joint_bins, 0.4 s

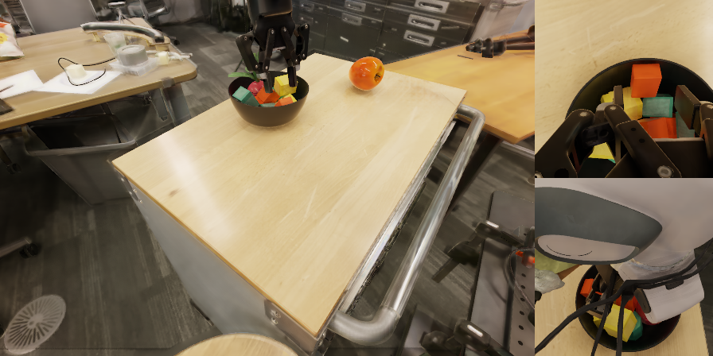R joints -7 38 6 -74 4 94 19, 647 1 89, -30 13 -94, 37 93 1, 52. Camera 359 392 313, 46 -54 -70, -78 -63 -2

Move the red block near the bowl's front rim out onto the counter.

128 126 128 118 128 136 128 151
